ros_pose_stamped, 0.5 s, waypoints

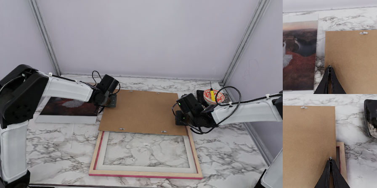R 351 -193 53, 68 3 -73, 2 -100 -3, 7. L 438 183 62, 68 2 -73, -1 -100 -4, 7. Camera -167 24 640, 76 -2 -65, 1 -100 4
right_pose: {position: {x: 0.3515, y: -0.1929, z: 0.0533}, orientation: {x: -0.930, y: -0.004, z: -0.366, w: 0.017}}
right_gripper: {position: 0.0070}
left_pose: {position: {x: 0.4383, y: 0.1827, z: 0.0615}, orientation: {x: -0.930, y: 0.013, z: -0.366, w: 0.016}}
left_gripper: {position: 0.0070}

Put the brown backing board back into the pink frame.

right_pose: {position: {x: 0.2345, y: -0.2000, z: 0.0383}, orientation: {x: -0.916, y: 0.008, z: -0.402, w: 0.014}}
right_gripper: {position: 0.0000}
left_pose: {position: {x: 0.3180, y: 0.1713, z: 0.0565}, orientation: {x: -0.917, y: 0.012, z: -0.399, w: 0.015}}
left_gripper: {position: 0.0000}
